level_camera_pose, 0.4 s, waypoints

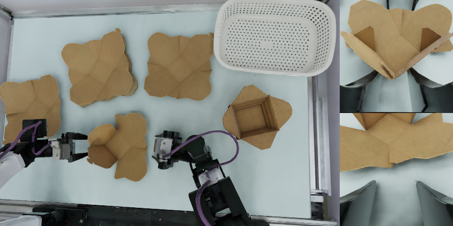R -157 854 -30, -96 25 14, 15 1 99, 67. L -361 813 -24, 96 29 5, 5 1 -100, 41. Camera 872, -13 99 10, 99 13 0
R461713243404525514515501599067 L410703244596529505505501400041

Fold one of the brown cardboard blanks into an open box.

R451713241405525517518501598067 L410704243596529504504499400040
